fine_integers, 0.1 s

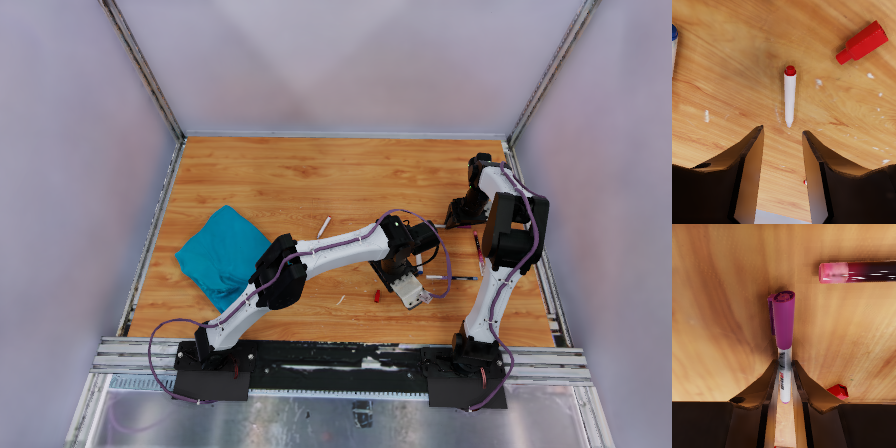R 388 -324 15, 0 0 -100, -100 0 0, 9. L 232 -118 60, 6 -9 -99, -53 84 -11, 32. Camera -178 -12 970, 51 3 -86, 3 -100 -1
38843,-32350,1514,22191,-22193,52,904,23191,-11841,5981,-8550,29826,-1615,3164

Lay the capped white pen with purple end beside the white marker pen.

38935,-32306,1715,22263,-22234,87,0,23195,-11847,5992,-8564,29823,-1615,3163
